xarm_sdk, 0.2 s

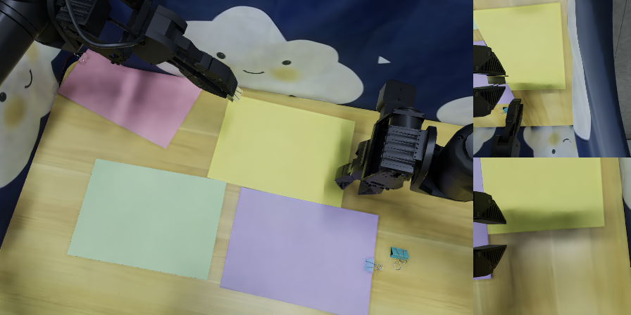R 380 -166 64, 0 0 -100, -11 -99 0, 29. L 472 110 208, -9 -73 -68, -8 -67 74, 16. Camera 174 33 793, 29 6 -96, 19 -98 0
right.set_servo_cartesian([380.5, -166.3, 63.7, 179.8, 0.1, -6.5])
right.set_gripper_position(230)
left.set_servo_cartesian([472.0, 110.0, 208.0, 132.5, 0.3, -6.8])
left.set_gripper_position(123)

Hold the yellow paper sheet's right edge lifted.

right.set_servo_cartesian([380.5, -166.4, 63.6, 179.8, 0.0, -6.4])
right.set_gripper_position(222)
left.set_servo_cartesian([473.0, 110.6, 209.1, 132.5, 0.1, -6.7])
left.set_gripper_position(113)
